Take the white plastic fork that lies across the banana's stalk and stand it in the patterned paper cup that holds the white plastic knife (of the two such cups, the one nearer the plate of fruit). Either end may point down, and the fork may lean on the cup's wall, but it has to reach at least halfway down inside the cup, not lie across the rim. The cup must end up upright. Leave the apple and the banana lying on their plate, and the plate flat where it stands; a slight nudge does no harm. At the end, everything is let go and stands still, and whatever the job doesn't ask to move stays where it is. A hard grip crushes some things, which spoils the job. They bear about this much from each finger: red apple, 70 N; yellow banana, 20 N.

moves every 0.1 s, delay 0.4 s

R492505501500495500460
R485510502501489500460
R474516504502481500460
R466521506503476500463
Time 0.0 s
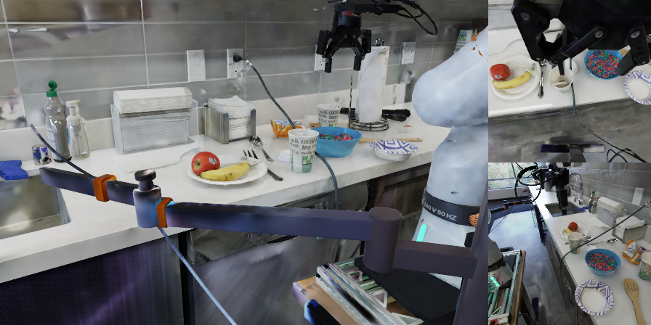C520 R565532509501600502408501462088e614450400

R461523508503474499473
R460524508503473499483
R461524509503472499492
R462524510503471500500
R463524511503471500500
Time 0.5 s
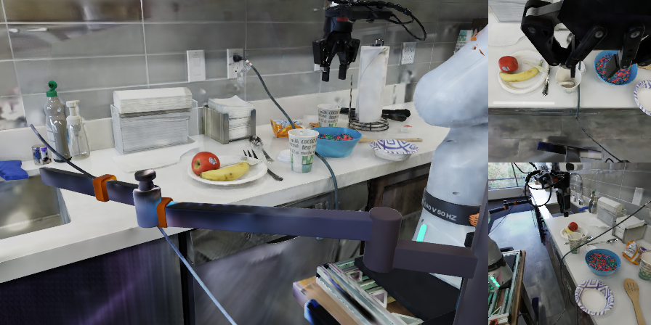C520 R558536510500600503415502447050e614449403

R462524511503471500500
R461526511503471500500
R460527512504471500500
R460529513504472501500
R461530514503473501500
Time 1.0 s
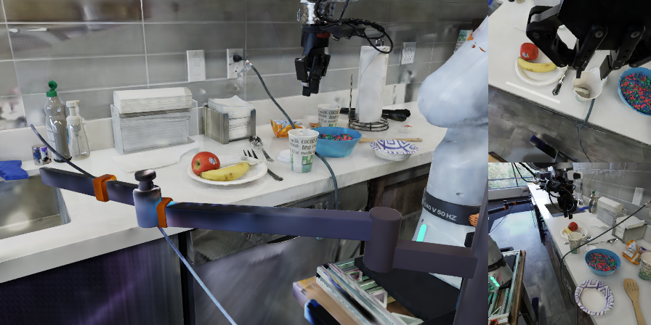C520 R543545511499600505438503422038e610447412

R469523513502479500500
R470525513502481501500
R469528514502481501500
R469529513502482502500
R469533512502483501500
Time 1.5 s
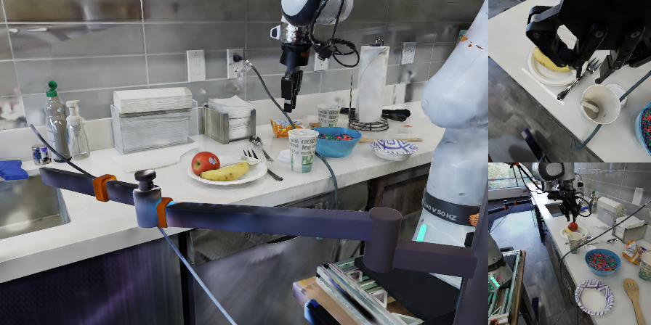C520 R530557513496600507467506406038e603446422

R471533512501485502500
R474531511501488502500
R477526511501490502500
R481518510501492502500
R484514508501494502500
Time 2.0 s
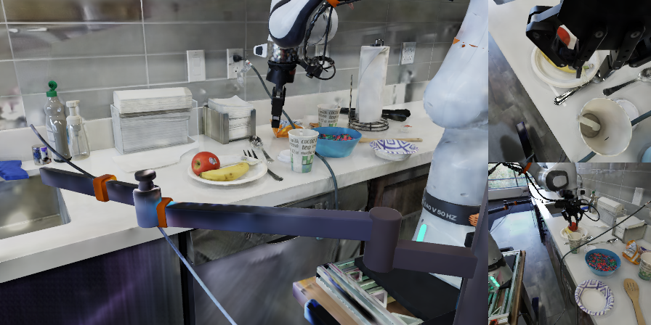C520 R522568515494599508488508401038e596447432

R485511507501495502500
R487509506500496502500
R487508506500497502500
R488507506500497502500
R488507506501497502500
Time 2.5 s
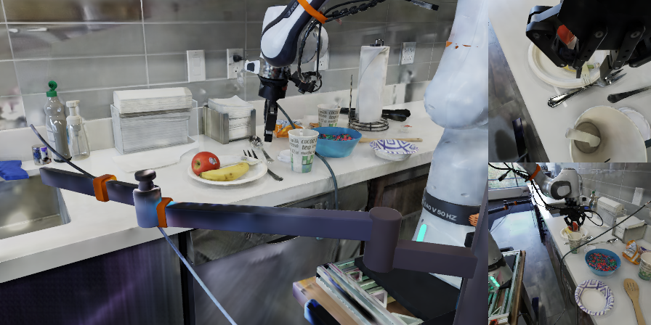C520 R517578517494599508498508400038e589449439

R488507505501497502500
R488506504501497502500
R489503504501498502500
R490500504501498502500
R491498505
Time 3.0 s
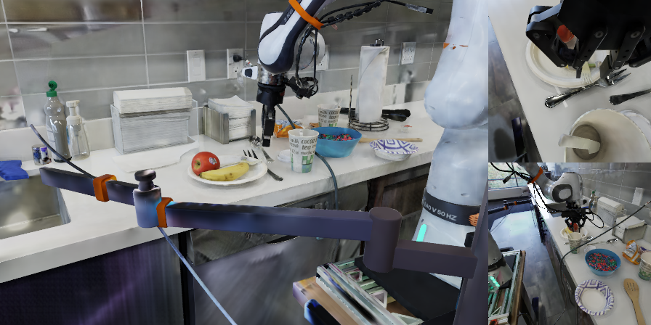C520 R516582518493599508501508400038e586450442

R492498504
R492498504
R494498503
R496499502
R498500501
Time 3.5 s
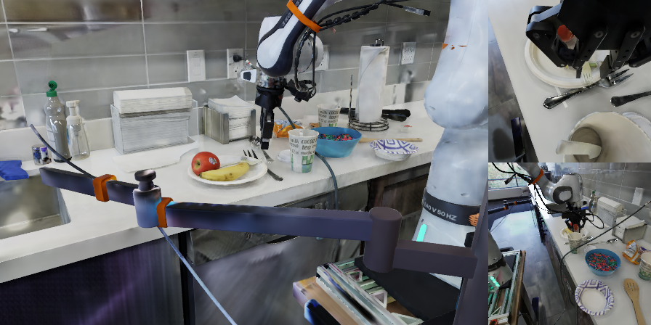C520 R515583518493599508502508400038e585451443

hold
hold
hold
hold
hold
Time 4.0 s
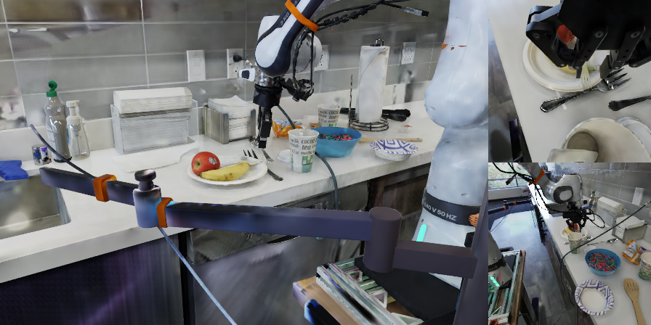C520 R513583519491599509503509400038e585451444

R500502500
R499505500
R499508500
R499509500
R499510500
R499510501
R499511501
R499509501
R499509501
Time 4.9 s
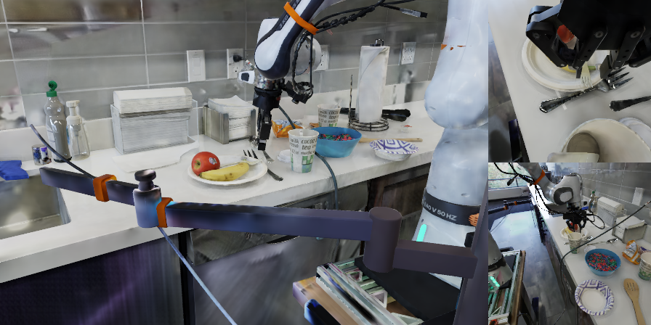C520 R513585519491599509503509400038e584451445

R499509501
R499509501
R499509501
R498509501
R498509501
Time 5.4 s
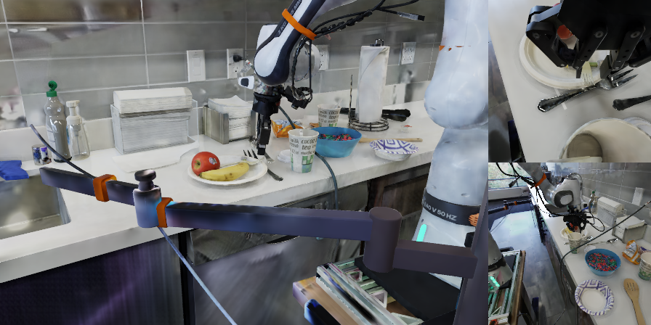C520 R512588519491599508503509400038e582452447

R498510501
R498508501
R499508501
R499507501
R499505501
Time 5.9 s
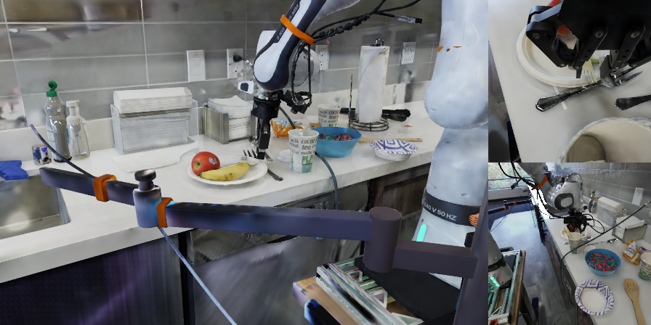C520 R512591519491599508503509400038e580454448

R499503501
hold
hold
hold
hold
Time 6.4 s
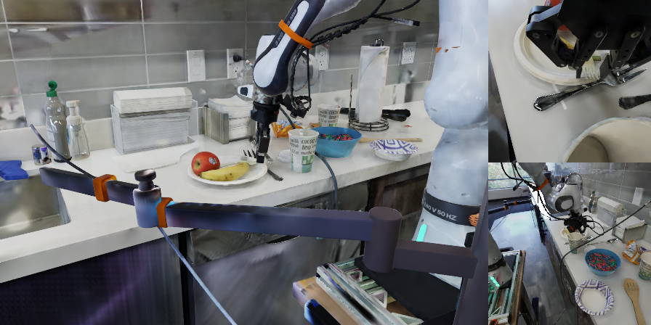C520 R512594519491599508503509400038e579455450

hold
R500500500500500500462
R500500500500500500462
R500500500500500500466
R500500500500500500476
R500500500500500500479
R501500501500500500479
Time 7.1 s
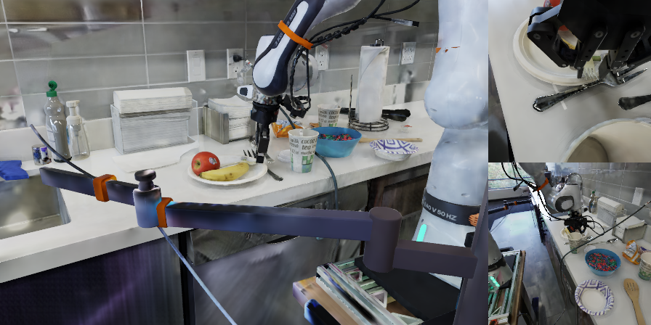C520 R512594520491599508503509400029e578455450

R501500501500500500479
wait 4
R501491501500500498490
R500482501500500496490
R502464500500500492490
R505447497499501487490
R510431495500501483490
R513421493500501481490
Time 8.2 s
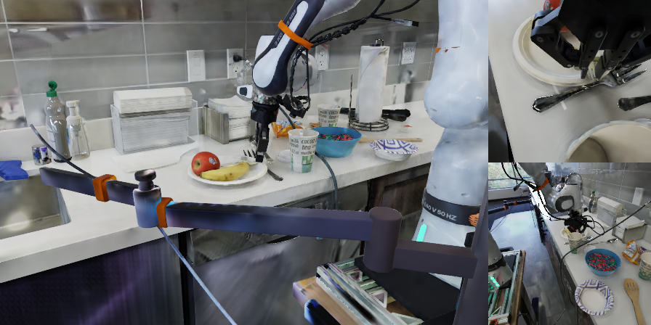C520 R511594520491599509504509400021e579454450

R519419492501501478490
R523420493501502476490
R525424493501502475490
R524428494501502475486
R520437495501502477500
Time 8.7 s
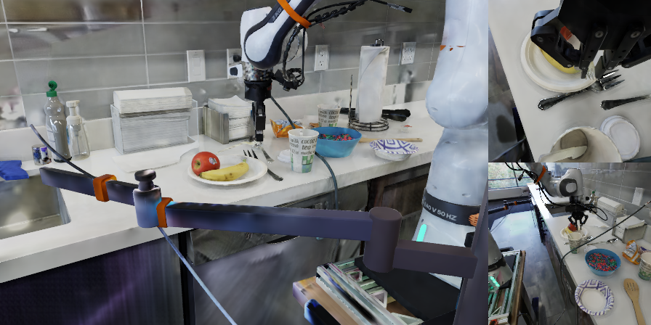C520 R512576521507599509506508401021e582452445

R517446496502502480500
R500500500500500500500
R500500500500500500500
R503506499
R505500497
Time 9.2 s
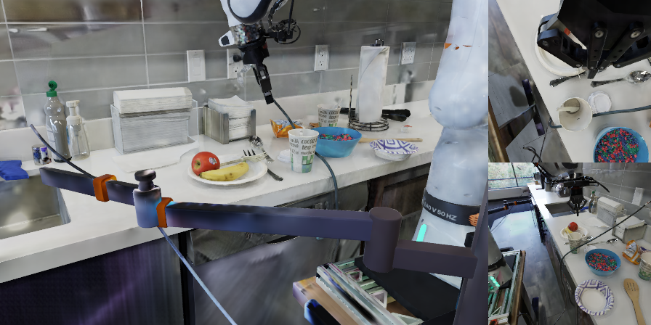C520 R519550520534593510509508401000e584450440

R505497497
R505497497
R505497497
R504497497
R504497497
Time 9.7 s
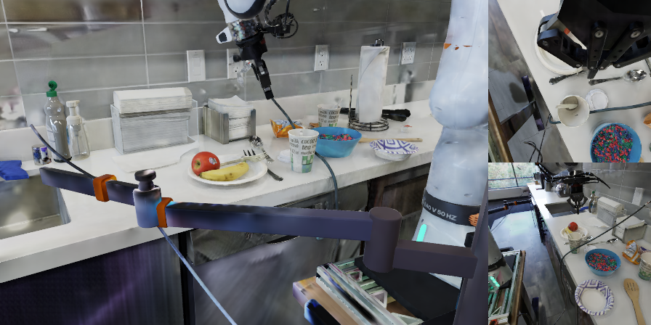C520 R519548521535593511509508401000e584450440

R503497496
R502497496
R501498497
R500500497
R500501498
R500502499
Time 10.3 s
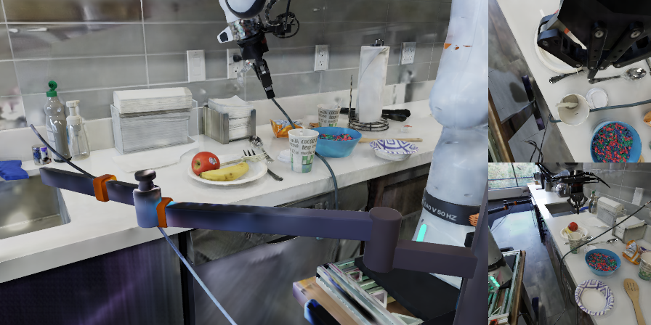C520 R520548521536593511509508401000e584450440

hold
hold
hold
hold
hold
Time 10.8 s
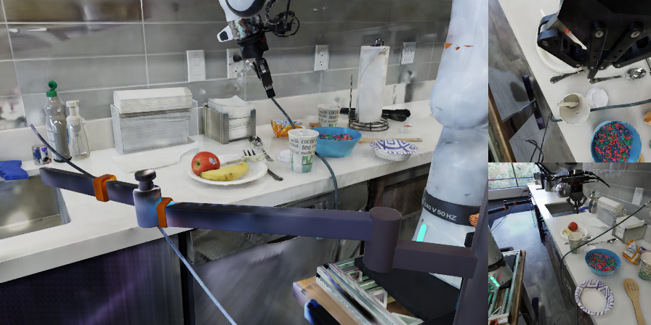C520 R520548520536593511509508401000e584450440

hold
R497509498500499505538
R494518497501498510538
R491530496501497516535
R491538495502496520525
R492543494502495522516
R494545494502495523507
R497535496502496518500
R499532498502497514500
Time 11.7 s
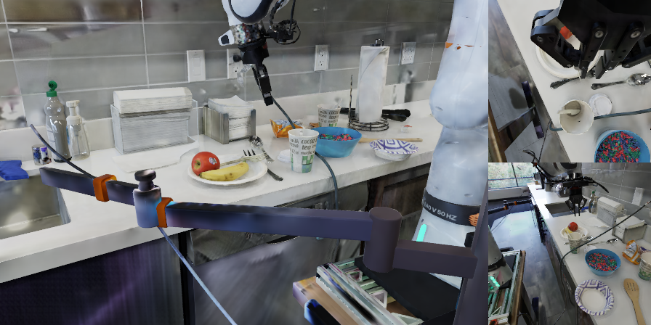C520 R517553519527596511509508401027e586449439

R497528500502498512500
R495526501502498510500
R496524503502498509500
R496519504501498507500
R496518506501498505500
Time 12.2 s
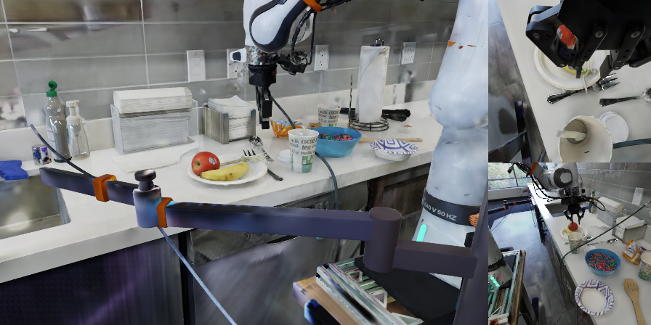C520 R515569517505599512511511401038e589448437

R496516508501499503500
R496515509
R496515509
R496514509
R496514509501499503500
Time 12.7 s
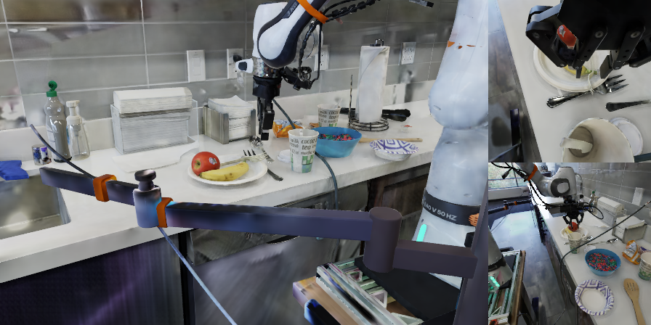C520 R514576515497599512511513401038e589449438

R496513509501499503500
R497511508
R497508507
R497506507
R497504507
